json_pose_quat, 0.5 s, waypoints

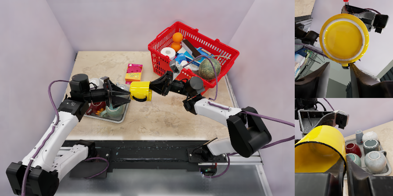R 271 2 288, 20 96 18, 94 -14 -30, 6. L 201 96 302, 27 -93 -23, 46 -8 88, 36. Camera -108 11 855, 48 0 -88, 0 -100 0
{"right": {"position": [0.271, 0.002, 0.288], "rotation": [0.571, -0.553, -0.320, -0.515], "gripper": 0.006}, "left": {"position": [0.201, 0.096, 0.302], "rotation": [0.619, 0.733, 0.277, -0.047], "gripper": 0.036}}

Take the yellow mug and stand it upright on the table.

{"right": {"position": [0.255, -0.041, 0.236], "rotation": [0.469, -0.651, -0.334, -0.494], "gripper": 0.000}, "left": {"position": [0.229, 0.164, 0.299], "rotation": [0.560, 0.777, 0.282, 0.052]}}
